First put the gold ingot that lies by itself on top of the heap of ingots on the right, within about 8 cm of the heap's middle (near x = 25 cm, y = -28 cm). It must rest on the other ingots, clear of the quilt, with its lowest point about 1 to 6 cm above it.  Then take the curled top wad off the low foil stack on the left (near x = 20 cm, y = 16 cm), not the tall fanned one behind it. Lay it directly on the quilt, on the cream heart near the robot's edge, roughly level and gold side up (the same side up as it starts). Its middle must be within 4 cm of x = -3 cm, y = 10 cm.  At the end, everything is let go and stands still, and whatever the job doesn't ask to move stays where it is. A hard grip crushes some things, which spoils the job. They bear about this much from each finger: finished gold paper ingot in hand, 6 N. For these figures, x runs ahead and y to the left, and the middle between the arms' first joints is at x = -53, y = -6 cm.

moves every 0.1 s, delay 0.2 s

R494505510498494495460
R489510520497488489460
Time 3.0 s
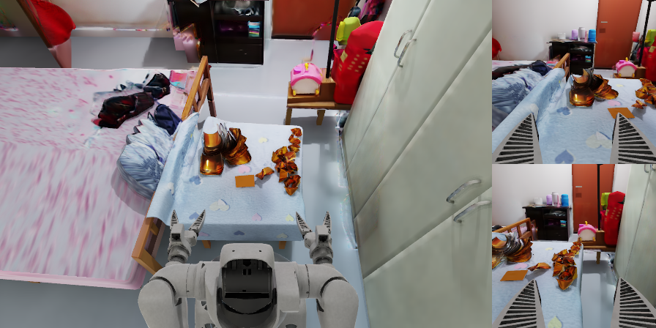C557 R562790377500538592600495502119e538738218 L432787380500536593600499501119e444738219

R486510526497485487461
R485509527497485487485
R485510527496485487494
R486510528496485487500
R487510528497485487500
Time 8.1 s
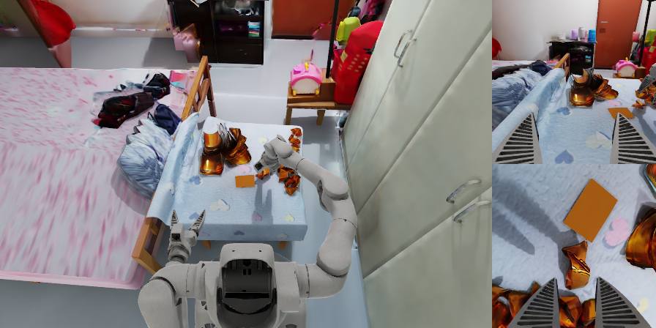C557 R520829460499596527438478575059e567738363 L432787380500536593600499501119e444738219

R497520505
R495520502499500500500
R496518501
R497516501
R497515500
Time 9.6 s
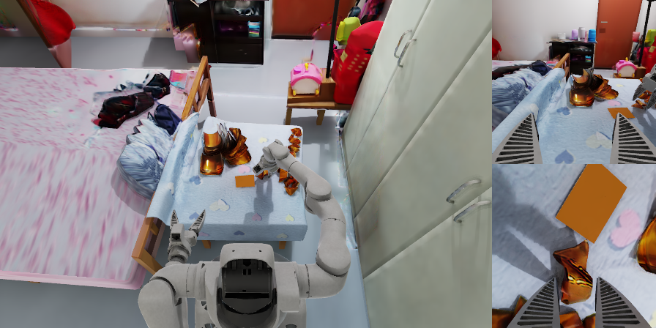C557 R519842465499596527439478576059e555742363 L432787380500536593600499501119e444738219

R500502498
R500502498
R500502498
R500502499
hold
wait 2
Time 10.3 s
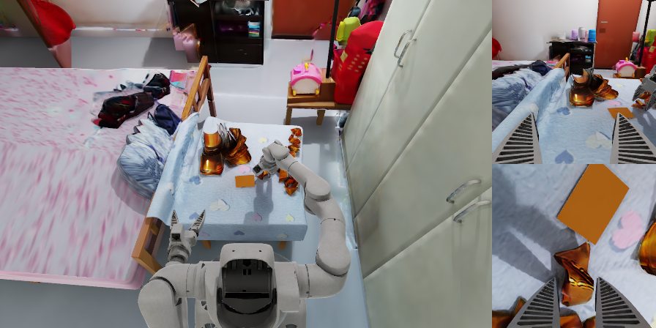C557 R519843464500596527439478576059e554742363 L432787380500536593600499501119e444738219

hold
R500500500500500500488
R500501500500500500488
R500501500500500500489
hold
hold
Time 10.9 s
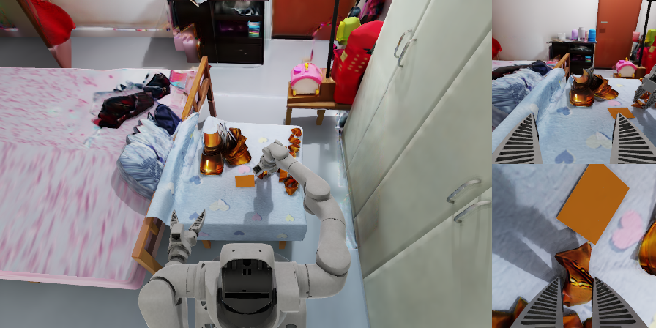C557 R519843464500596527439478576046e554742363 L432787380500536593600499501119e444738219

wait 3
R502487502
R504473503
R507461506
R507455508
R505470507
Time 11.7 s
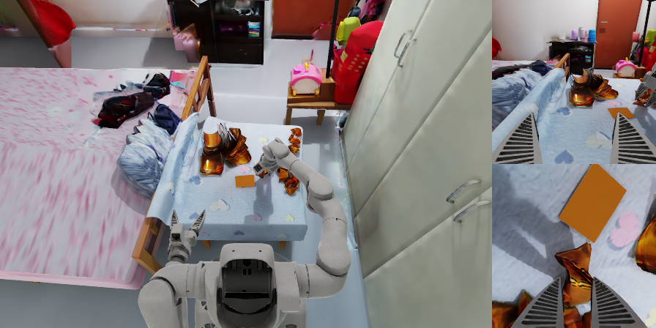C557 R520837464500596526438479575044e557740363 L432787380500536593600499501119e444738219

R502487504
R500496501
R499497501
R499497500
R499497500
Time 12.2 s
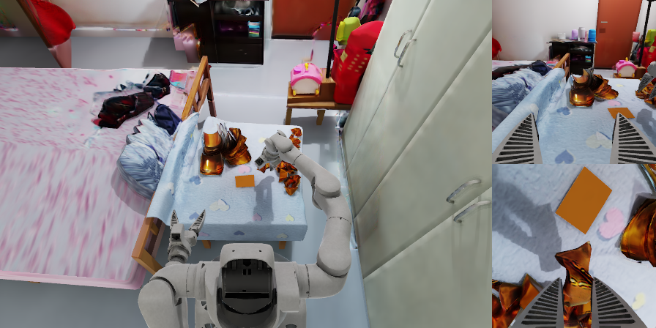C557 R522829466500596527438479576044e561736365 L432787380500536593600499501119e444738219

R499497501
hold
hold
hold
R510499508503507501500
